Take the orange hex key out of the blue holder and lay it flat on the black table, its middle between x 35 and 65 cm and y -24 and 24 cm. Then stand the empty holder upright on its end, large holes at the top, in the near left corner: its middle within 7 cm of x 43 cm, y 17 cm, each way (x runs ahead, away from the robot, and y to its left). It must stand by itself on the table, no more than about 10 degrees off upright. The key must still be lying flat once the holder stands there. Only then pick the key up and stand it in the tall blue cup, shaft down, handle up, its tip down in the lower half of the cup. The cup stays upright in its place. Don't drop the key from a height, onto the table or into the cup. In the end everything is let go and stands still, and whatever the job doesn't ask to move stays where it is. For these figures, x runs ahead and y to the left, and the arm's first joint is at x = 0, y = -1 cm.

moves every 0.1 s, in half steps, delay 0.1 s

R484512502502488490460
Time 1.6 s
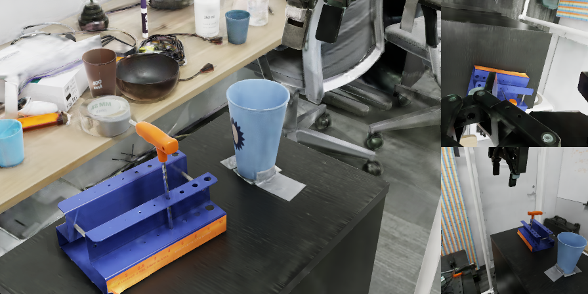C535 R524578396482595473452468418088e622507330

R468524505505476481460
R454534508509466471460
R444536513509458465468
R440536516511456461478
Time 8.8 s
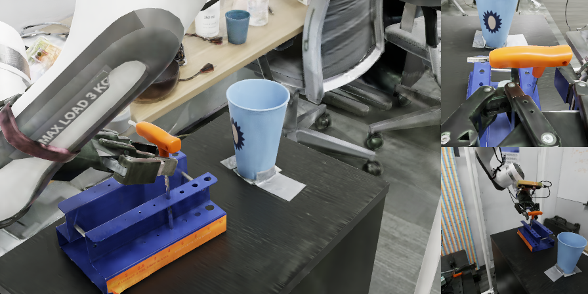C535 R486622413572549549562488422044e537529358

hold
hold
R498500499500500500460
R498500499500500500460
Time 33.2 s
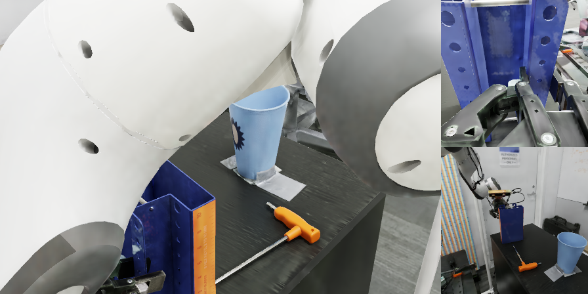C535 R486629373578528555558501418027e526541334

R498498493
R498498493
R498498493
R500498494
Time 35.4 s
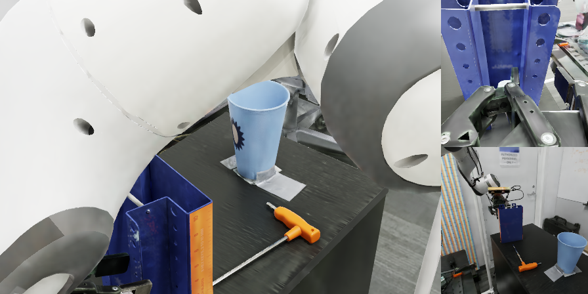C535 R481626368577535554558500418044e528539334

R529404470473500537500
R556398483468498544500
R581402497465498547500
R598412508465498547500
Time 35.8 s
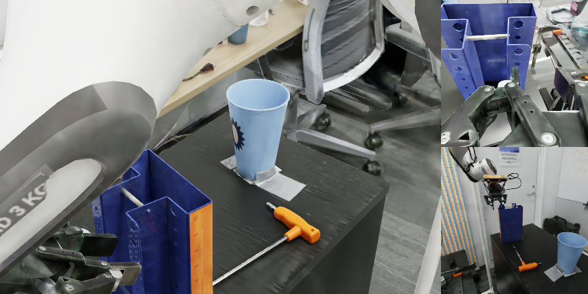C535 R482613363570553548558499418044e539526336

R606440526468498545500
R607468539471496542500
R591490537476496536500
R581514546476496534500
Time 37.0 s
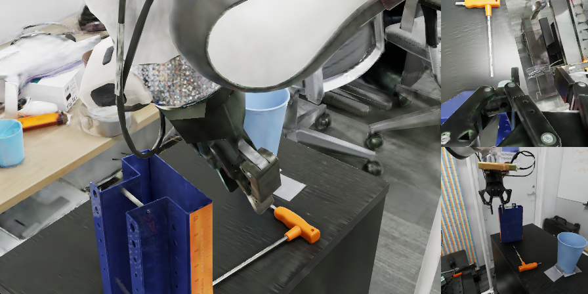C535 R512611382531593520560497420044e599502348

R526546555476496534500
R525548557476496536500
R520542553479498533500
R523544558479498533500
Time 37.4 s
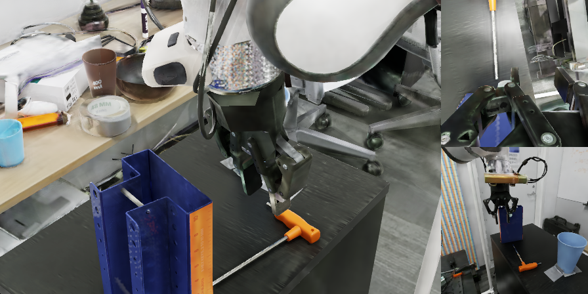C535 R517619389516598509561497421044e609503350

R521546562478498534500
R516540558480498531500
R519544563479498533500
R519546567478498534500
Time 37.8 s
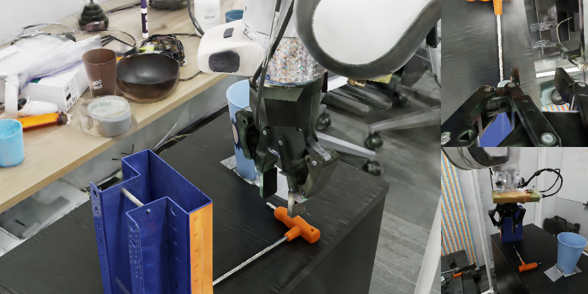C535 R521627396501600497561497421044e615504352

R516542564481498531500
R518544569484498530500
R514544570485496528500
R512544569486496527500
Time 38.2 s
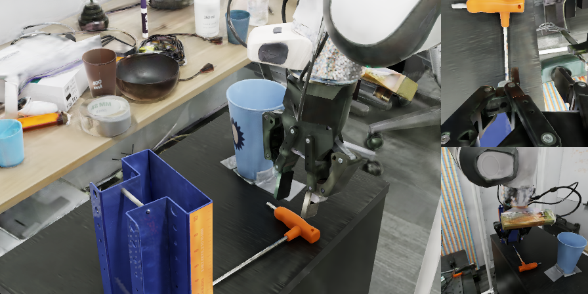C535 R526633403484598484562497421044e618505356

R508536563493498519500
R503534559497498514500
R497530557498498510500
R496528556499498508500
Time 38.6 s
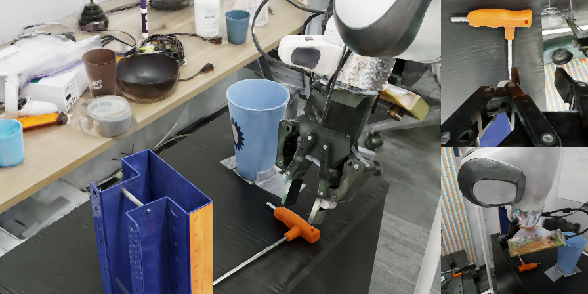C535 R528639406472593475562498422044e617507362

R497526559502498507500
R499520559504498506500
R499518558505498504500
R501514558505498504500
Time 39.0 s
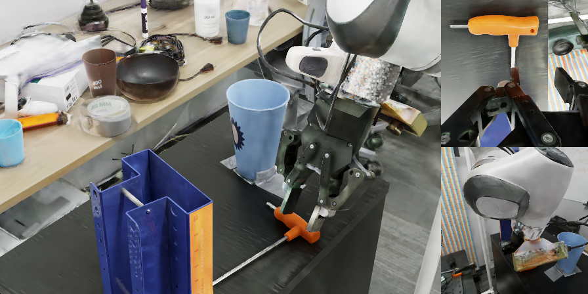C535 R528644407467590471563497422044e614507366

R501514558505498504500
R501512558506498502500
R501506554508498501500
R500500551509500499500
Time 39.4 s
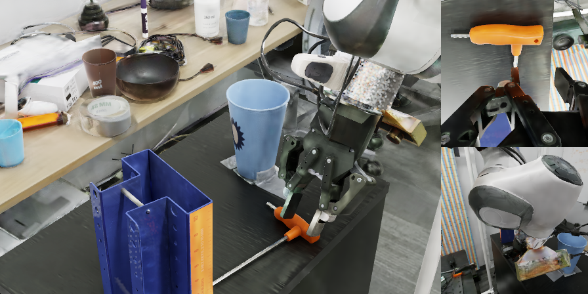C535 R528647409464588468563497422044e612508370

R500494551511500498500
R500494551511500498500
R500494551511500498500
R500494549511500498500
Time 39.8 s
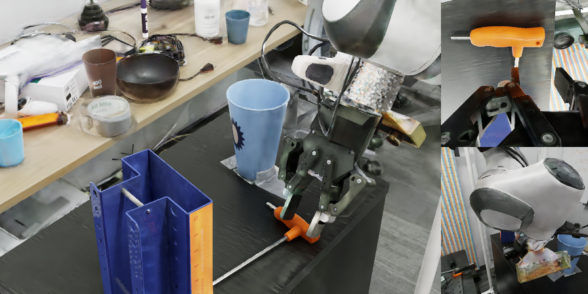C535 R528647410464587468563498422044e612508371

R501494543510500497500
R502498529508498497500
R501500515
R501502503
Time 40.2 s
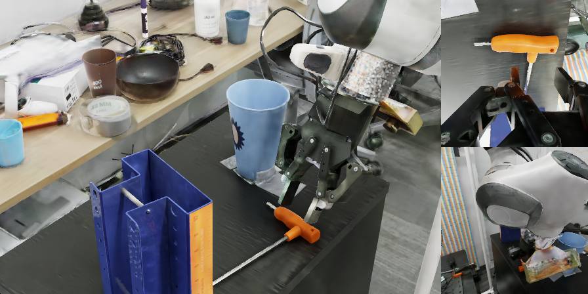C535 R528646415464589471563501423044e610507370

hold
R501500496
R500500496
R500500496
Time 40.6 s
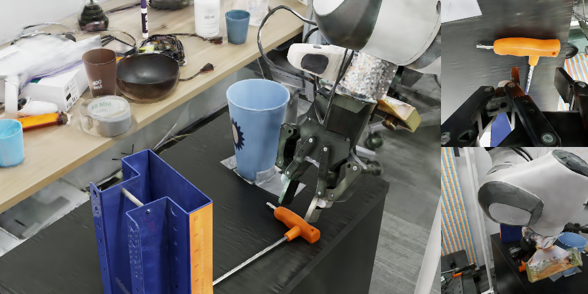C535 R528646415466590472564500423044e608507370

R500500496
R500498496
R500498496
R498498495
R500498496
R493512491
R489524489497502501500
R487532489
R488526493
R489522496
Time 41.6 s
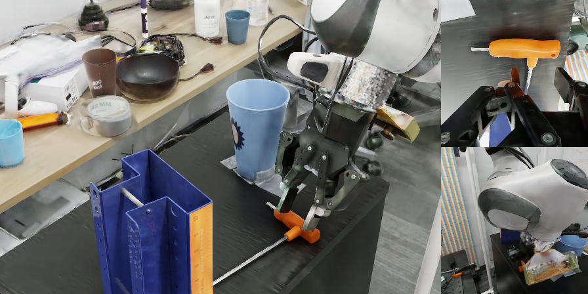C535 R527649414465589470563499422044e607508372

R489518500
R491520501
R489520500
R489518500
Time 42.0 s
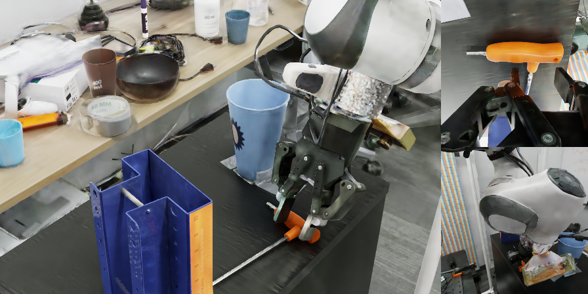C535 R526652412465589470563499422044e606508375

R487518499504502501500
R489512502
R492508503
R493504506
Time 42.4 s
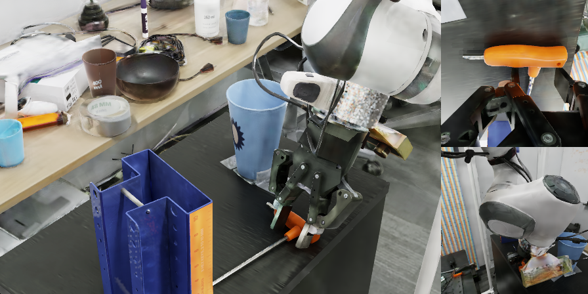C535 R525654411465589471563499422044e605509377

R495502507
R495500509
R495500507
R495500507
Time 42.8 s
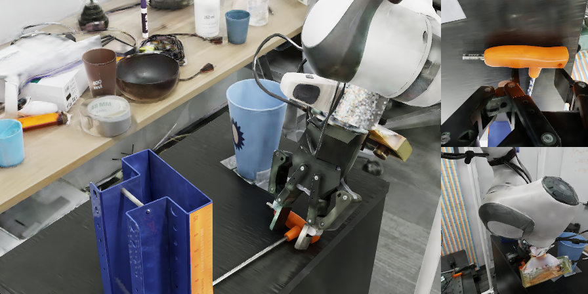C535 R525655412464589471563500422044e605510378

R498500506
hold
hold
hold
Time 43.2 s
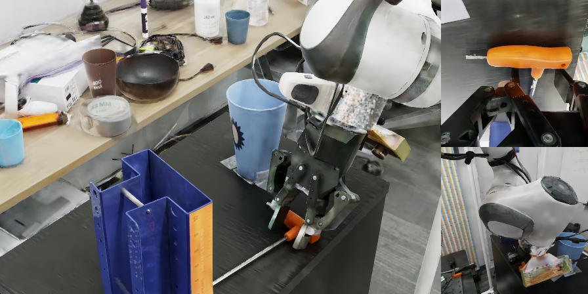C535 R525655412464589472563501422044e605510378

R499498502500500500460
R499498502500500500460
R499498502500500500460
R499498502500500500469
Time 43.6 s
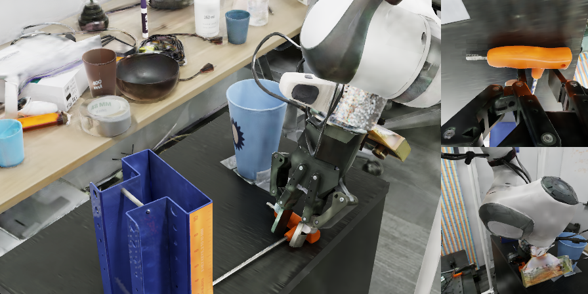C535 R525655412464589472563501422027e605510378

R499498502500500500477
R500500500500500500487
R500500500500500500488
R500500500498500499488
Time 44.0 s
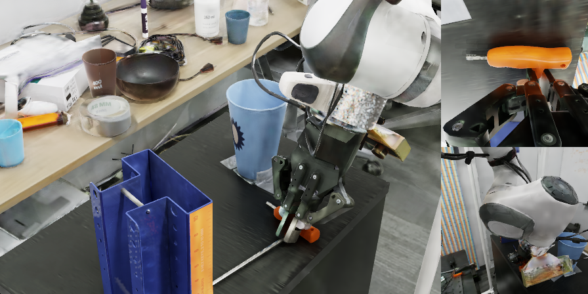C535 R525655413464589472562501422012e605510378

R500500500498500499488
hold
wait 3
R501452498
R501404498
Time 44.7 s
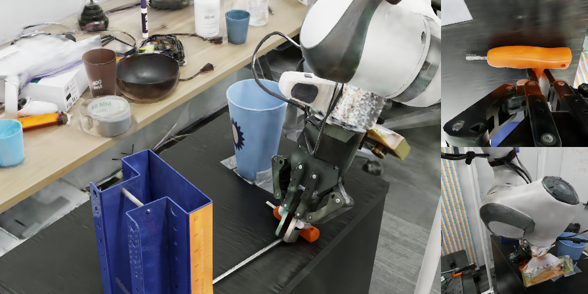C535 R525655413464589472562501422012e606510377

R503408499e536474417
R513430501e525478430
R520464499
R518492492
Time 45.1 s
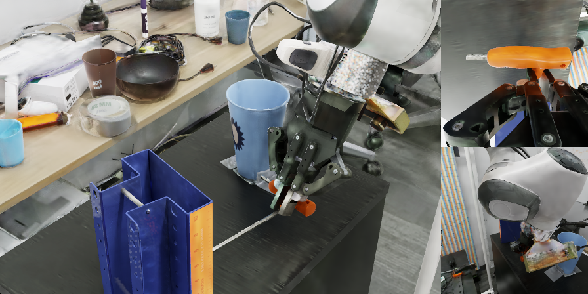C535 R523643414462588472562502422012e610507370

R514502486
R510506485
R510506485
R511508489
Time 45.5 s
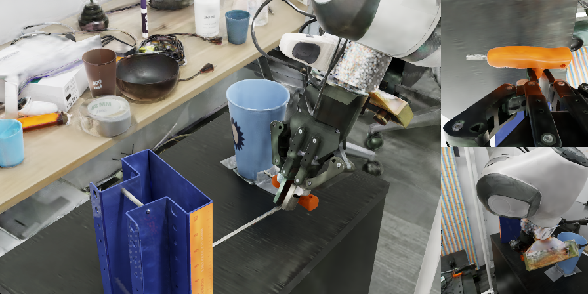C535 R523642414463588472562501422012e611507368

R509508493
R508506497
R503504499
hold
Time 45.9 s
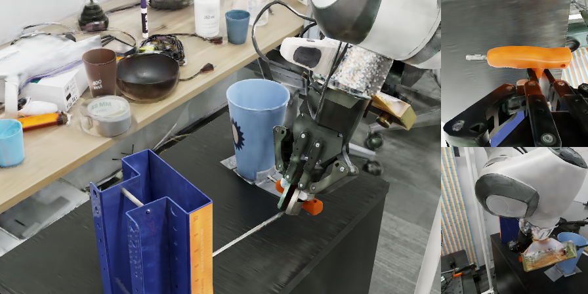C535 R525643412465589471563500422012e610506368

hold
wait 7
R497464507512498490490
R496430516524496477490
R498400527534494466490
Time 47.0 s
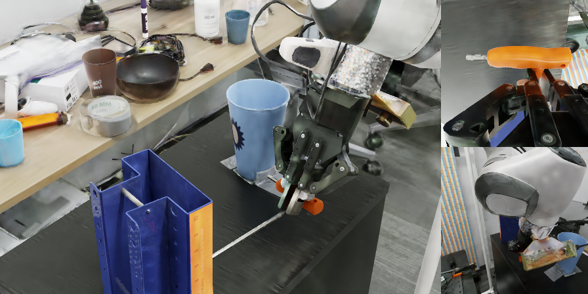C535 R524640413468591474563500423012e610506365

R499384536539494459490
R502380546541496460490
R506382552541498460490
R508386559541498460490
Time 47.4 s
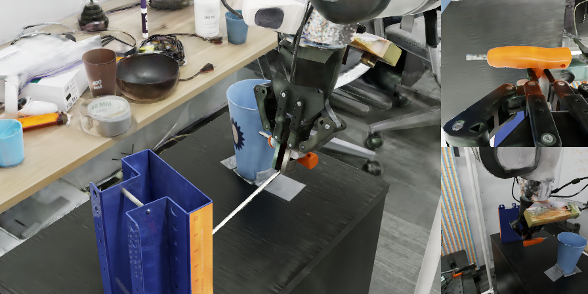C535 R523626417486598490567502426012e612504357

R508390563542496458490
R505394571542496458490
R503398576542496456490
R500402584543498454490
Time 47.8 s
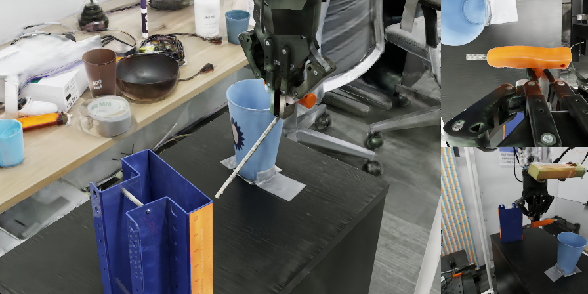C535 R522610424504599509570504429012e611503352

R498406589543498454490
R494410594544498453490
R491412597544498453490
R489414601544498453490
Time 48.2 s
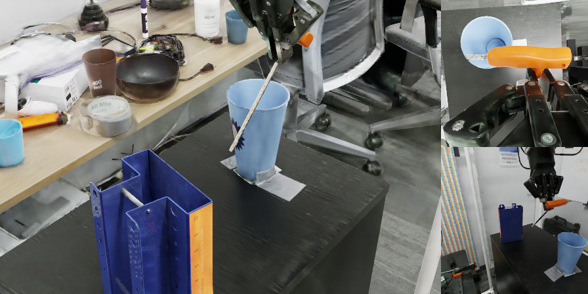C535 R522596434523593529573503432012e604502352

R486414604546496453490
R484438609546496453490
R481462611545496455490
R486514582533500465490
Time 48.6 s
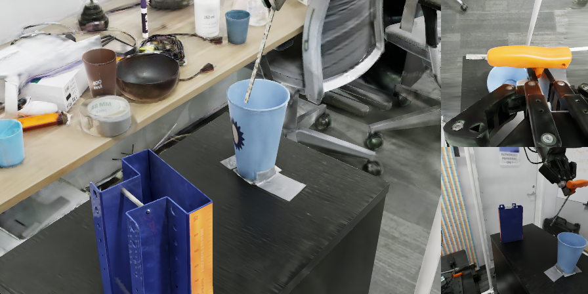C535 R520584447539578548576501435012e592502353

R489554556522502476490
R493580534514502486490
R494564526511502494490
R498570523508500497490
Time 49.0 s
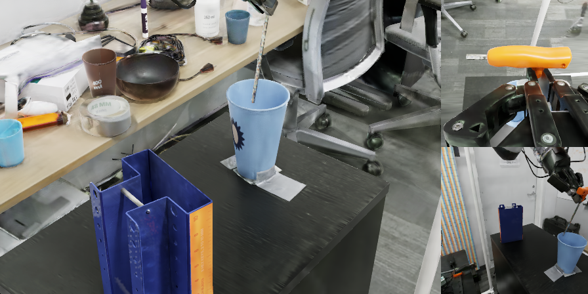C535 R519591453549568555576498435012e581504355

R501578520506498500490
R502590518506498500490
R504578517506498500490
R502574516506498500490
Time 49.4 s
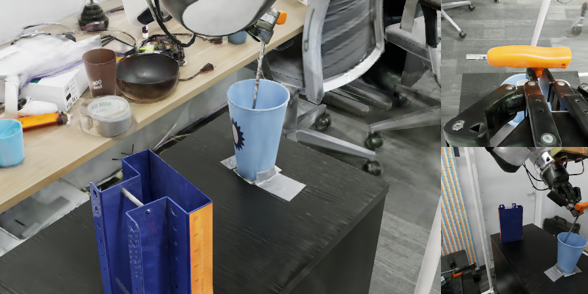C535 R518602454550567555575498434012e575505357

R502566516506496502490
R502562516506496502490
R502554516506498502490
R503546514
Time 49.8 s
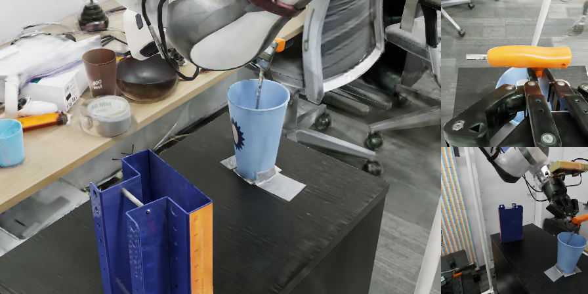C535 R518612454550567555575498434012e570507358

R503536514
R501530513
R503526514
R503526514
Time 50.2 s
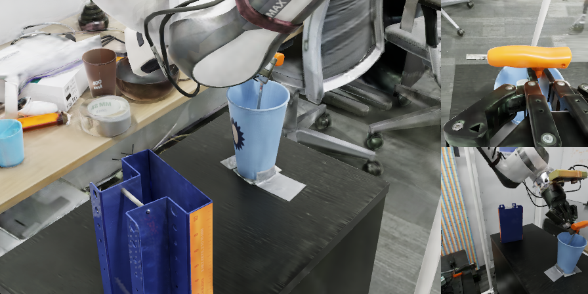C535 R518616454550567555575498434012e568508359

R503526514
R504528512
R504524512
R504518512
